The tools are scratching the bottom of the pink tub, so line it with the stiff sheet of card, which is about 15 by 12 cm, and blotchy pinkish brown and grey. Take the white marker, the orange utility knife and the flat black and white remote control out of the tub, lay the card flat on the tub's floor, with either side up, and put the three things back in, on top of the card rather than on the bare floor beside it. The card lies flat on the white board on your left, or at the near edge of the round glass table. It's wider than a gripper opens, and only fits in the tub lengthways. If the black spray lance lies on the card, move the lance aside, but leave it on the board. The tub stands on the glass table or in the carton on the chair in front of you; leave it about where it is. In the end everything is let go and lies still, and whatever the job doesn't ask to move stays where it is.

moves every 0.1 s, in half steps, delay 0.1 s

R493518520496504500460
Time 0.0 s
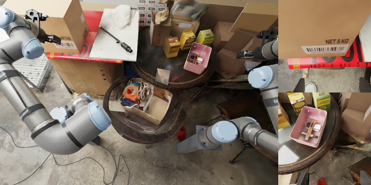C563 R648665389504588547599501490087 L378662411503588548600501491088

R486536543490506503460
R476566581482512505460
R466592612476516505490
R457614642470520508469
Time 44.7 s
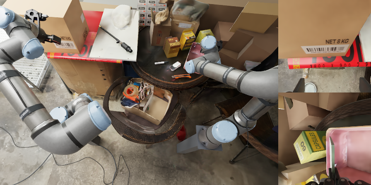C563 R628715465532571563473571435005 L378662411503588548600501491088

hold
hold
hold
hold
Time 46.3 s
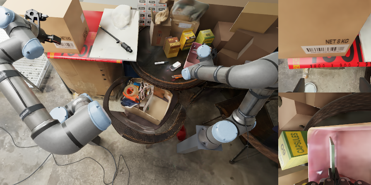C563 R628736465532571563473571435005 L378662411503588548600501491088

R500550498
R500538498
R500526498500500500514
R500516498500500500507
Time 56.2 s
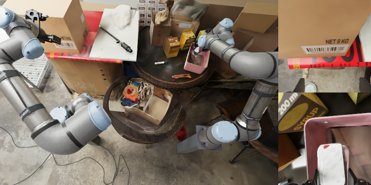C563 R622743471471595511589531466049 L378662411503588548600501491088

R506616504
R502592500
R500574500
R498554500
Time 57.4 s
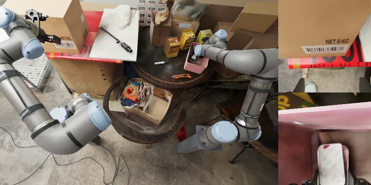C563 R623764472469595511589533468055 L378662411503588548600501491088

hold
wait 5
R502482500
R502466500
R502434502
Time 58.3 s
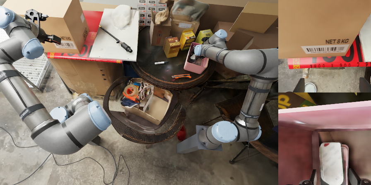C563 R623763472469595510589533468058 L378662411503588548600501491088

R500404502
R498376498500506498500
R496354494498510498500
R485348475494528494500
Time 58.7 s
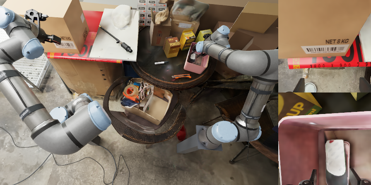C563 R623753472469595510589532468058 L378662411503588548600501491088

R474348457490542491500
R456372424485562487489
R439398399483576485489
R423434372479586483489
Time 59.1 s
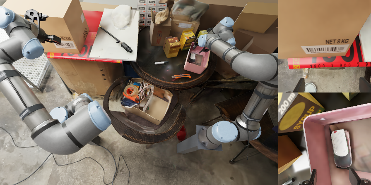C563 R620736467474596511584528453058 L378662411503588548600501491088

R412462352479590481490
R406482343477594481495
R404494335477594481500
R408518340477594481500
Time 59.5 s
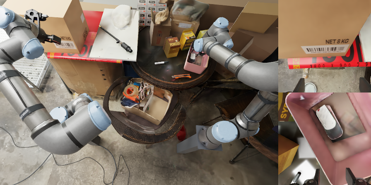C563 R609729451485598509562517424047 L378662411503588548600501491088

R412538348479590481500
R428574373481580483500
R441602395485568485500
R460608428489550489500
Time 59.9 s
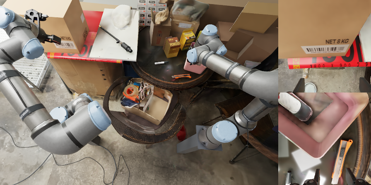C563 R599733433495600504531505405047 L378662411503588548600501491088

R474604453494534492500
R487578473496520494500
R493552486498510496500
R498530492
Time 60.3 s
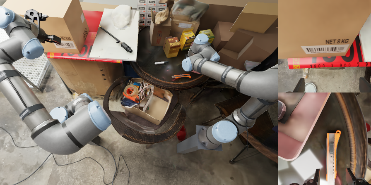C563 R595745426500600501515501401047 L378662411503588548600501491088

R500516496
R500510498
R500506500
R500504500
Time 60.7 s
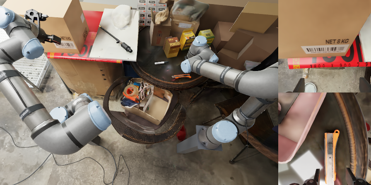C563 R594747425500600500513500401047 L378662411503588548600501491088

hold
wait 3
R500526502
R500552502
R500578500
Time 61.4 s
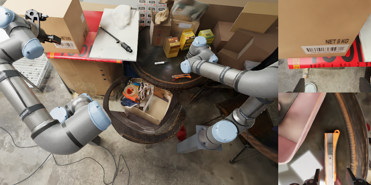C563 R594749425501600500513500401047 L378662411503588548600501491088

R500594500
R500592500
R500586500
R500570500
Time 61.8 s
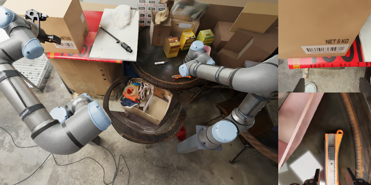C563 R594759425501600500513500401047 L378662411503588548600501491088

R500558500
R500542500
R500530500
R500520500
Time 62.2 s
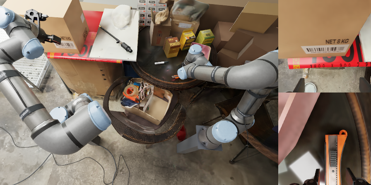C563 R594766425501600500513500401047 L378662411503588548600501491088

R500512500
R500506498500500502460
R500502498500500502460
R500500498498500502460
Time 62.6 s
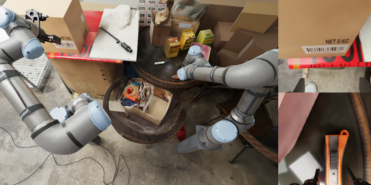C563 R594768425501600500513500401047 L378662411503588548600501491088

hold
R502498500500500500463
R500498502500500500473
R500498502500500500473
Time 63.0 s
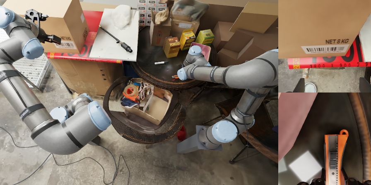C563 R594768425500600500513500401027 L378662411503588548600501491088

R500498502500500500473
R500486502
R500474500
R500444500
R500416500
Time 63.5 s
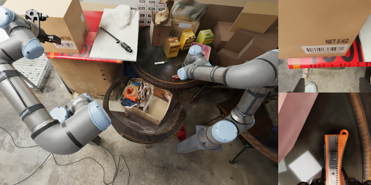C563 R594767425500600500513500401027 L378662411503588548600501491088

R500384500
R500360500
R508342508498490498490
R517332515496480496490
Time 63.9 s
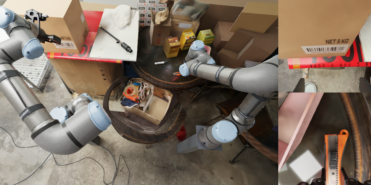C563 R594755425500600500513500401027 L378662411503588548600501491088

R542342538492458492490
R563356557487440489490
R594392583483424485490
R617424604481414483490
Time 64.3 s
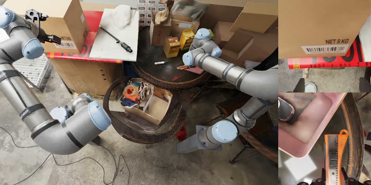C563 R598736429503600497528496404027 L378662411503588548600501491088

R636456621477408481490
R647476633477404481490
R651496637477404481490
R651508637477404481490
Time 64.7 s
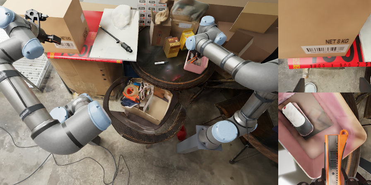C563 R613729443513599491560485421027 L378662411503588548600501491088

R638542623477410483490
R624570612479416483490
R596606585483434487490
R571632562488448491490
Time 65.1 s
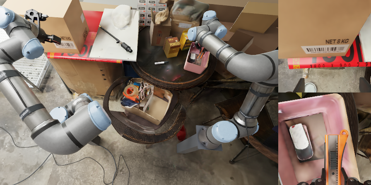C563 R630732458524597489583474451027 L378662411503588548600501491088

R544642540492466494490
R525644523496480496490
R512632509498490498490
R506616504
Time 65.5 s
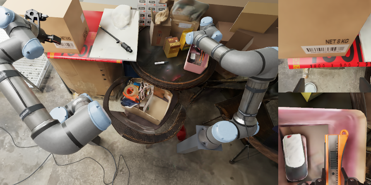C563 R637748464528595490589470467027 L378662411503588548600501491088

R504594502
R502576500
R502556500
R500542500
